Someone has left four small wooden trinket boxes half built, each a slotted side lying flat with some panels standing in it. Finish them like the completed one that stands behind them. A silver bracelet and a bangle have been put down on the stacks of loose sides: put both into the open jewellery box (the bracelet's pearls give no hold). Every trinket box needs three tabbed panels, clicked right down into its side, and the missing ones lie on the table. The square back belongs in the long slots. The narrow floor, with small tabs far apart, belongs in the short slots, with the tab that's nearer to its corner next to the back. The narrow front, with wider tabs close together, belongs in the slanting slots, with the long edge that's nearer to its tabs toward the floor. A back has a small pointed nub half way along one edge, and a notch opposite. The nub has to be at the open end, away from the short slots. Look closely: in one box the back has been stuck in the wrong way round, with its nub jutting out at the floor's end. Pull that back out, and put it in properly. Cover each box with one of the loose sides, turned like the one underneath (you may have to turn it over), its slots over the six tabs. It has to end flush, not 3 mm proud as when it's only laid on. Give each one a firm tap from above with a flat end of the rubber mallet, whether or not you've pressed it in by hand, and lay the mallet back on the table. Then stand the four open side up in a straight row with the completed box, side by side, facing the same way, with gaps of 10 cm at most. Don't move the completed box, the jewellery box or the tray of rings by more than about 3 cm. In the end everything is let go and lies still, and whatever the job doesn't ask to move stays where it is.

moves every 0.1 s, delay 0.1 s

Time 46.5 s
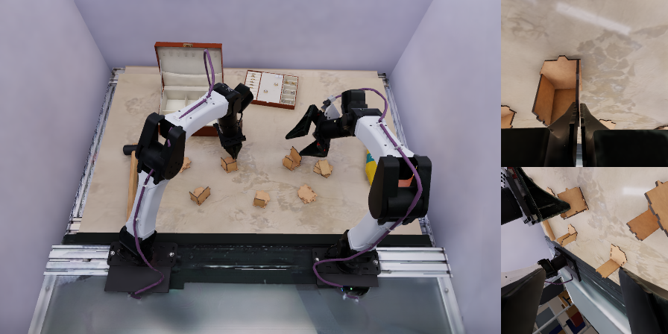C562 R538701379426563524560578481080 L491728382500600499596500530003

L470576494494501521498
L470572495494501520498
L470572495494501520498
L470572495494501520498
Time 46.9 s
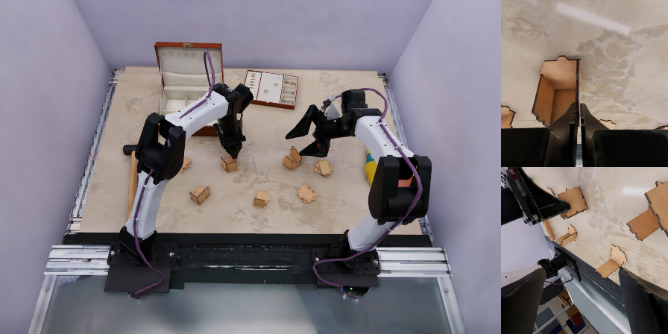C562 R538701379426563524560578481080 L491728382500600499596500530003

L480552497496501515498
L489532500497501510498
L496508501499500504498
L501489500499500500498
L500487500
L501485500
L500491500
L500497500
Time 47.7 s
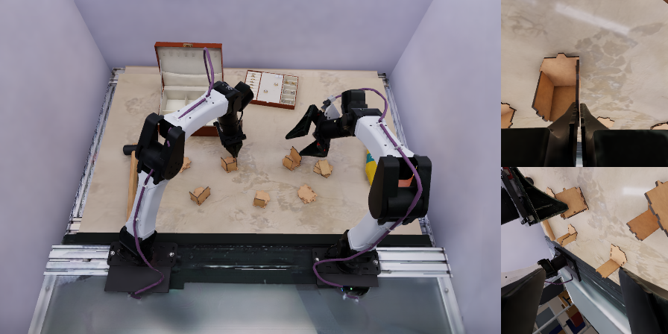C562 R538701379426563524560578481080 L491726382500600500596500530003

hold
hold
hold
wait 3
L500501500
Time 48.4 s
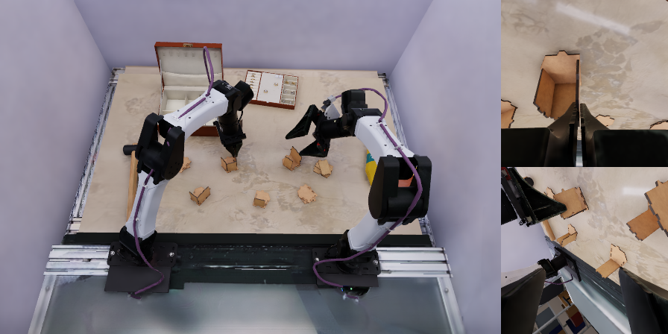C562 R538701379426563524560578481080 L491725382500600500596500530003

L500503499499499501498
L499504499
L499504499
L500503500
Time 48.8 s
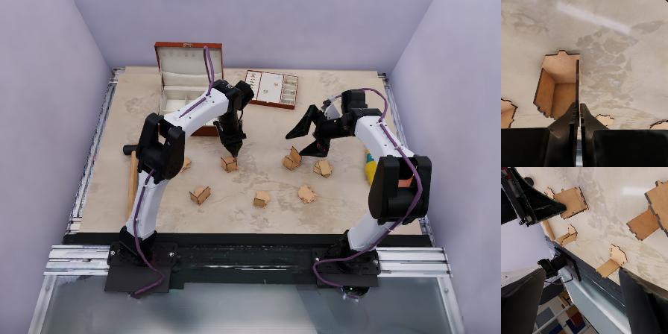C562 R538701379426563524560578481080 L491726382500600499596501530003

L500501500500498500498
L500501500
L500502500
L500503500
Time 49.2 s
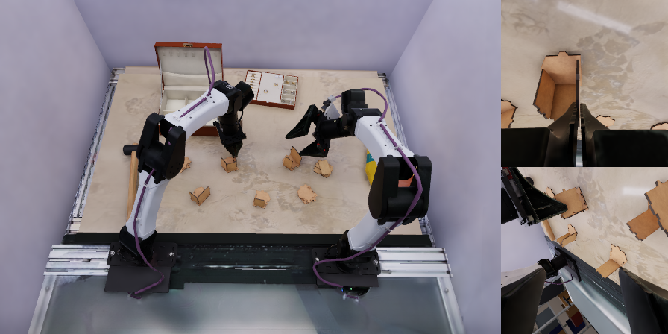C562 R538701379426563524560578481080 L491726382499600498595501530003

L500504499
L500506499
L500507499
L499507498
L499508499
L499508499
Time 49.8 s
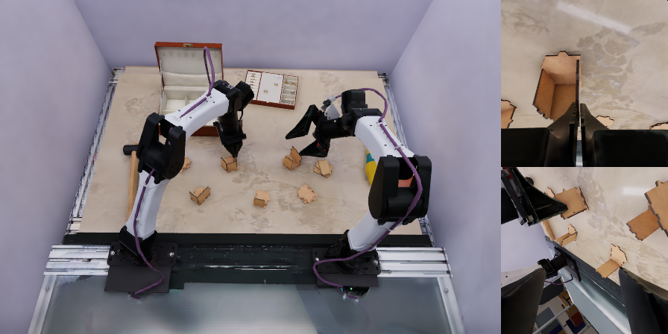C562 R538701379426563524560578481080 L491726382499600498595501531003

L499507499
L499507498
L499507498
L500506498
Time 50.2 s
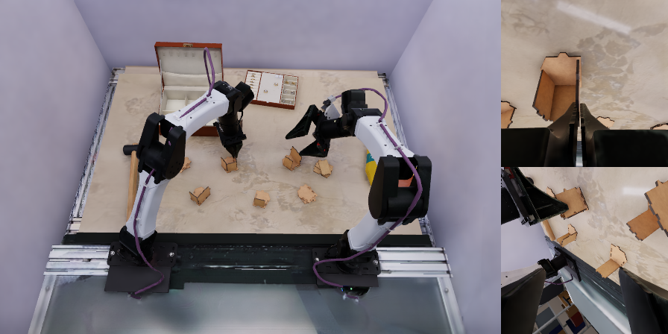C562 R538701379426563524560578481080 L491727382499600498595501531003

L500502500
L500502500
L499502500
L499502500
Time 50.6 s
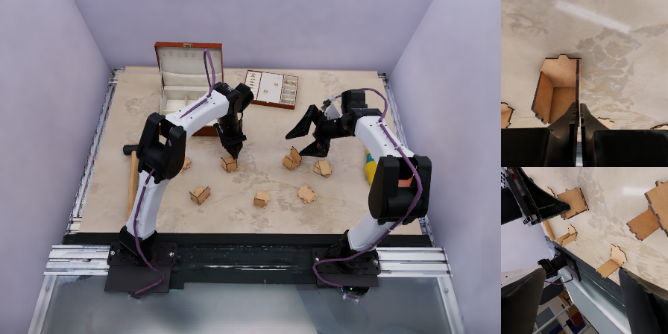C562 R538701379426563524560578481080 L491728381500600498595501531003

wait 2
L499496500
L499494500
L499492500
L499491501
L500491502
L500491502
L502491503
L504491503
L505490505501501501498
L505490506501502501498
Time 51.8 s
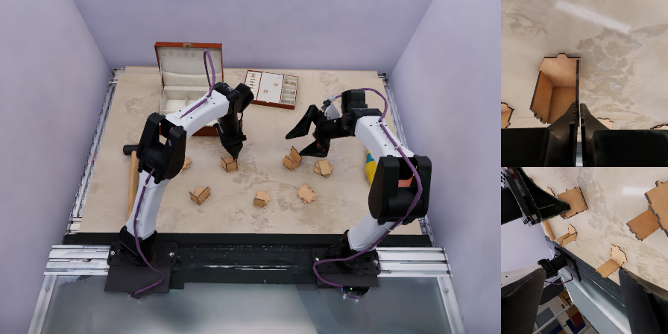C562 R538701379426563524560577481080 L491728382500600498595501531003

L502492503
L499494499
L497495497
L496495497
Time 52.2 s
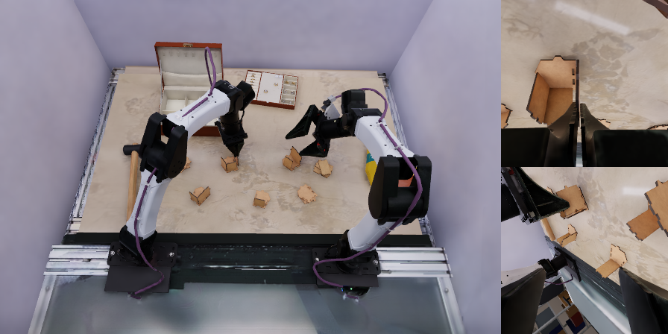C562 R538701379426563524560577481080 L492727383500600498595501531003

L497495497
L497495497
L498493498
L498493499
L498493499
L498493499
L499493499
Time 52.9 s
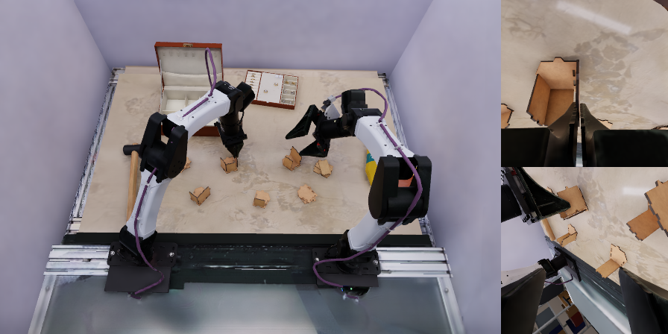C562 R538701379426563524560577481080 L491728383499600498595502531003

L499493499
L500493499
L500493500
L501494501
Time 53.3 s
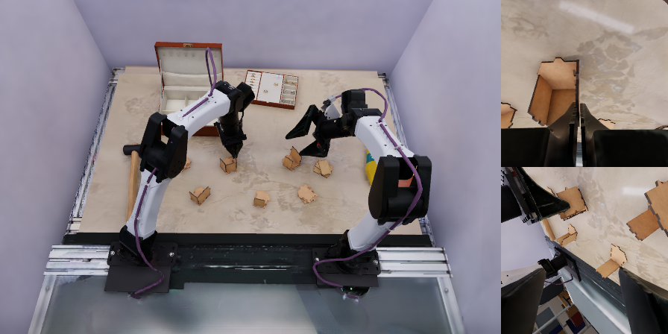C562 R538701379426563524560577481080 L491728382498600497595503530003

L502494501
L502496501
L502498501
L502500501
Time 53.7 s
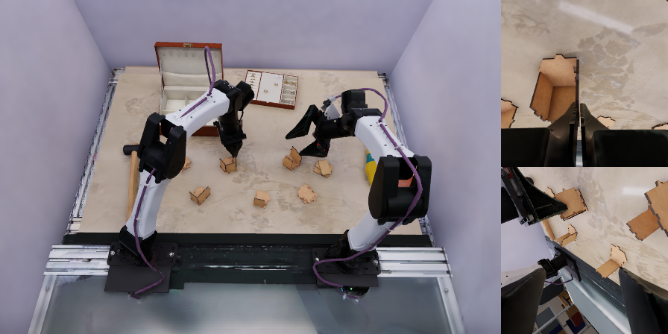C562 R538701379426563524560577481080 L491726382499600498595502530003

L502500501
L502500501
L502500501
L502500501
L502500501
L502500501
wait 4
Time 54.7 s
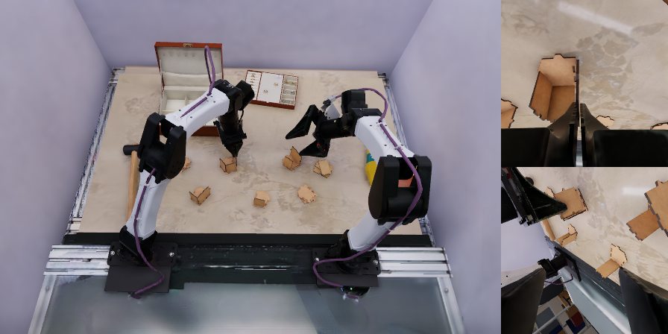C562 R538701379426563524560577481080 L491726382499600498595502530003

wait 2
L499500499500498500498
L499499498500497500498
L498498496500496500498
L497498495500496500498
L496499494500497500498
L495502494
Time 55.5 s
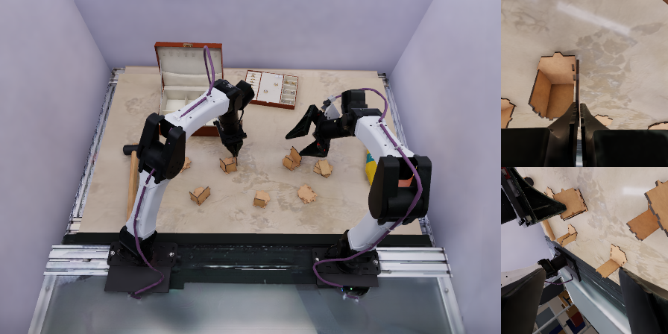C562 R538701379426563524560577481080 L491725382499600499595501532003

L496505495
L497506496
L497505496
L497505496
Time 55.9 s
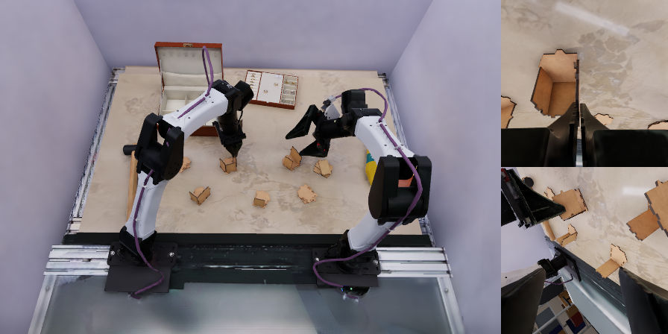C562 R538701379426563524560577481080 L491725382499600499595501532003

L497504496
L498503497
hold
hold
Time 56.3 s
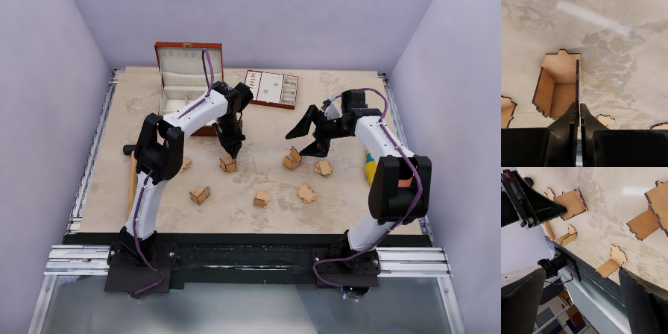C562 R538701379426563524560577481080 L490726381499600498594502533003

hold
L499501500
L499502501
L499503501
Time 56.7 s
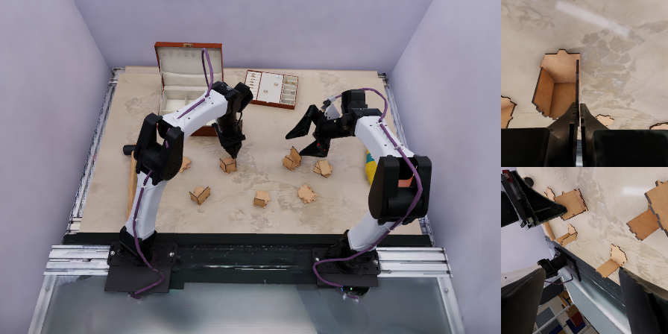C562 R538701379426563524560577481080 L490726381499600499594501533003

L499504501499499500498
L499505501
L499505501
L499506501
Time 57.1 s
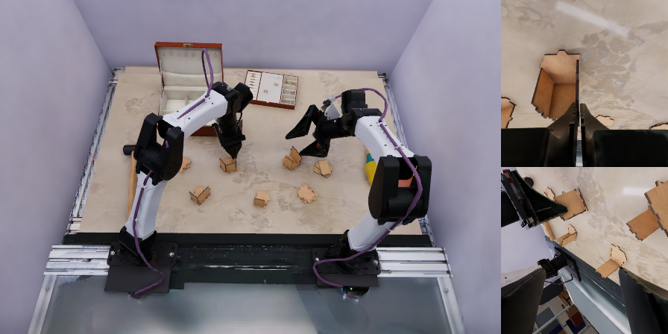C562 R538701379426563524560577481080 L490726381499600499594501533003

L499507501
L499508501
L498508501
L498507501
L498507500
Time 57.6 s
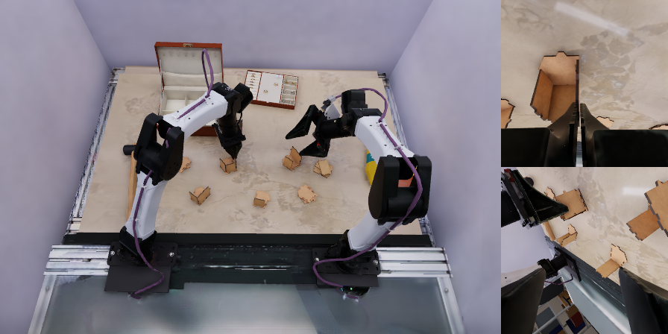C562 R538701379426563524560577481080 L490727381499600499594501534003

L499506500
L498505501
L499505501
L499505501
L500504500
L500504500
L500504500
L500504500
L500504500
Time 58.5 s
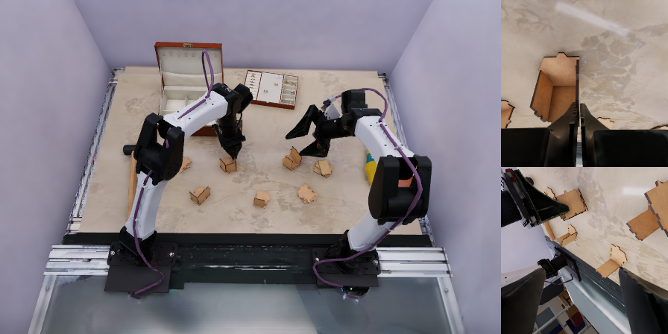C562 R538701379426563524560577481080 L490727381499600499594501534003

L500502500
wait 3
L494516500499500504498
L488533499498500509498
L482548497496501512498
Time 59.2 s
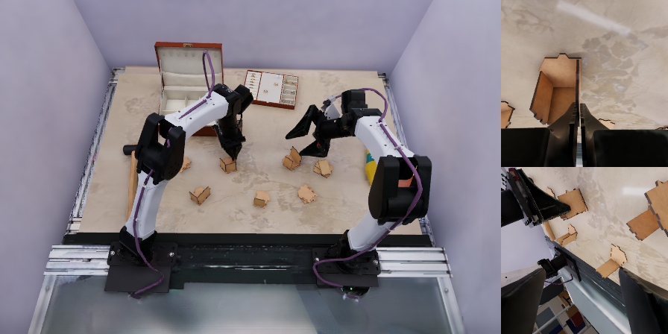C562 R538701379426563524560577481080 L490728381499600498594502534003

L475562495495501516498
L470573492494501519498
L463585490493502523498
L461589489493502524498
L457594488493502526498
L458593488493502526498
L458593488493502526498
L458593488494502526498
L458593488494502526498
L470568493496501518498
L483542498498501511498
L493512500500500504498
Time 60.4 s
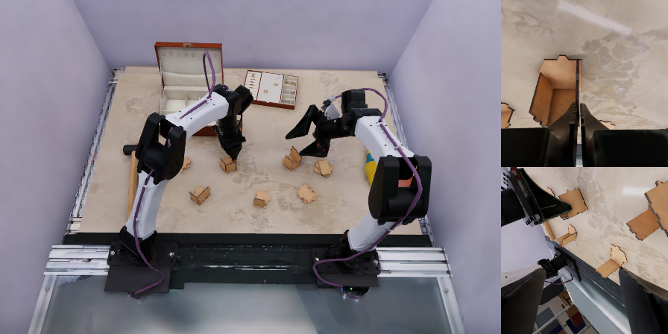C562 R538701379426563524560577481080 L490729381498600498594502534003

L503483502502500498498
L501485500
L501483500
L501488500
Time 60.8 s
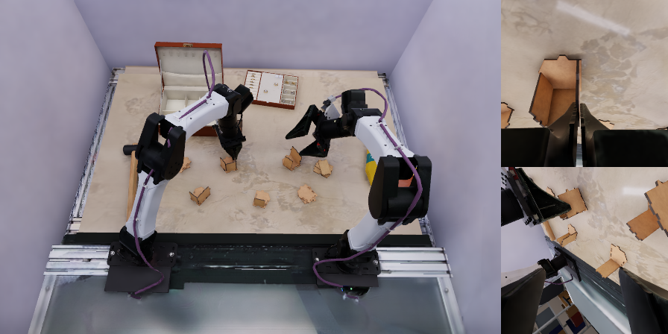C562 R538701379426563524560577481080 L491728381499600499594501534003

L499495498
L498498497
L498498497
L498498497
L498498497
L498498497
L498498497
L498498497
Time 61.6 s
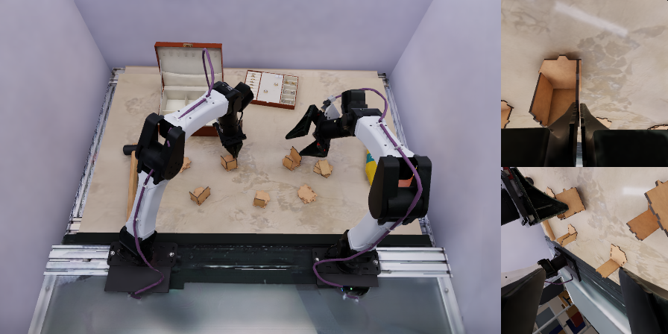C562 R538701379426563524560577481080 L491727382499600499594501534003

L499498498
L499499498
L500499499
L500499499
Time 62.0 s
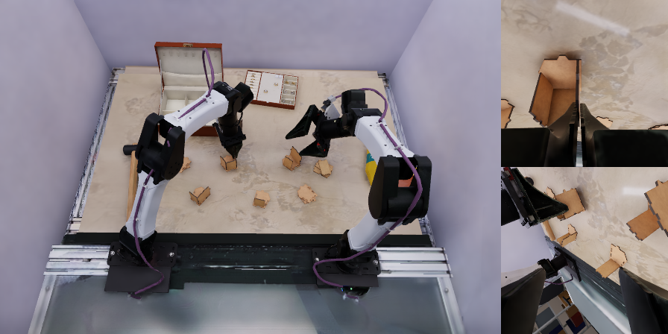C562 R538701379426563524560577481080 L490727381499600498594502534003

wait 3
L501498500
L501497500
L501497500
L501498500
L500498501
L500498501
L500497501
L501497501
L501498501
hold
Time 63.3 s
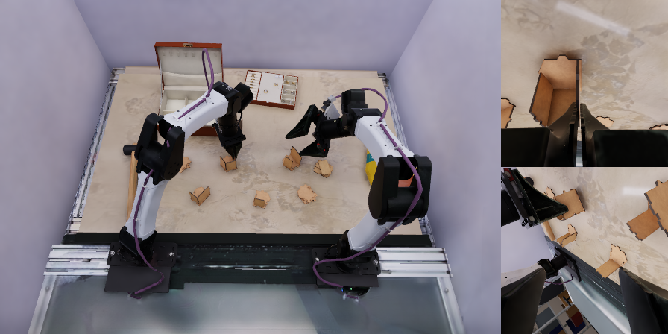C562 R538701379426563524560577481080 L490726381499600498594502534003

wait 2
L500504501499500500498
L500509501498500500498
L500511502
L500513502497500500498
L500513502497500500498
L499513502497500501498
L499513502497500501498
L499513502497500501498
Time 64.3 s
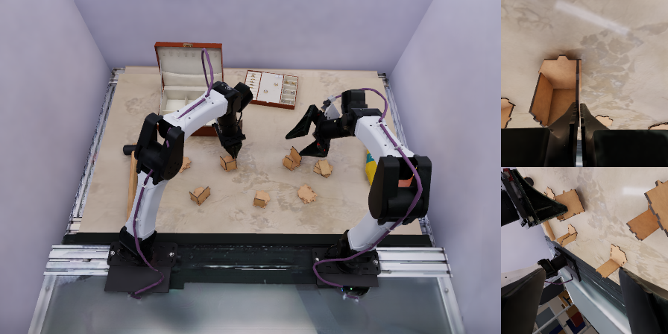C562 R538701379426563524560577481080 L490726381500600498594501534003

L499513502
L499513503
L499512502
L500508502
L502503502
L501503502
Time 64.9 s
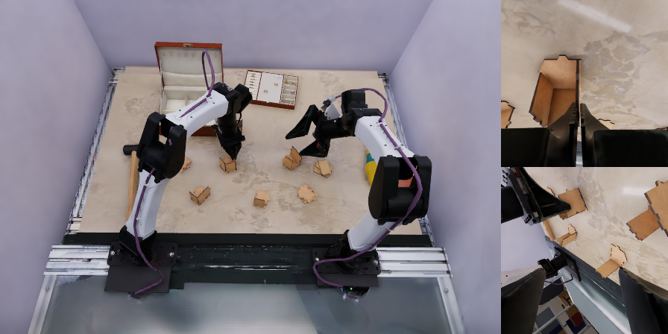C562 R538701379426563524560577481080 L490729381499600495594503535003

L501503501
L501503501
L501503501
L501503501
L501503501
L501502501
L501502501
L501502501500501500514
L501502500500501500512
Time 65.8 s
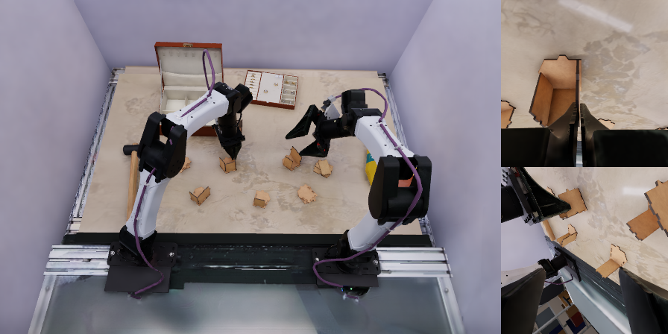C562 R538701379426563524560577481080 L490729381498600495594503534003

L501502500501500500511
L500497499
L500492499
L498492498
